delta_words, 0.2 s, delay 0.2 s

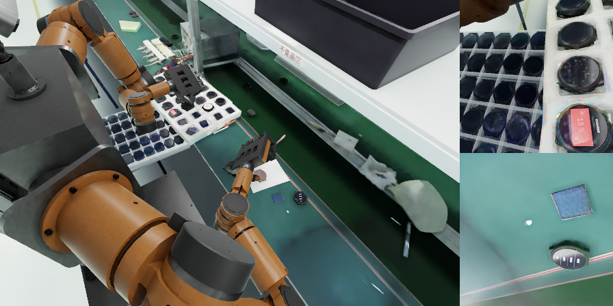R 127 756 485, 50 84 -21, -65 21 -73, 76, tips -95 -68 154, -122 -148 155, -97 -166 152, -38 -91 42, -19 -109 34. L -210 716 872, -40 89 21, 17 -15 97, 72, tips -95 69 153, -116 141 153, -94 163 151, -37 90 42, -18 109 35. Camera 823, 0 80 60, 100 0 0

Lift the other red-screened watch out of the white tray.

R right 0 tipaway 0 close 1t500499500i500499500m499499500r500500500l500500500 L right 2 up 2 near 3 tipaway 0 close 1t500500500i500500500m499501500r500500500l500500500
